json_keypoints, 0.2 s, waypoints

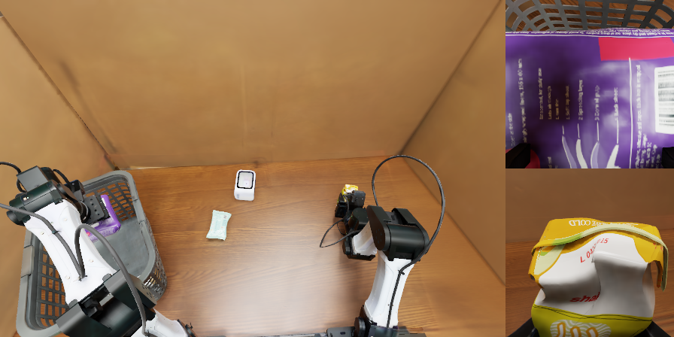R 464 -345 90, 96 -22 -14, -22 -97 1, 47. L 300 520 296, 36 30 -88, 56 -83 -5, 67. Camera -40 59 851, 67 -2 -74, -5 -100 -2
{"right": {"points": [347.9, -318.3, 107.1, 471.0, -312.4, 89.7, 456.2, -377.3, 90.0]}, "left": {"points": [256.0, 484.0, 402.2, 324.0, 483.4, 294.2, 275.5, 555.8, 298.4]}}

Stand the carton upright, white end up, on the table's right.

{"right": {"points": [341.9, -319.7, 89.7, 463.6, -313.5, 65.9, 450.0, -376.3, 66.4]}, "left": {"points": [275.6, 510.1, 336.7, 335.2, 501.7, 225.0, 290.8, 571.1, 226.5]}}
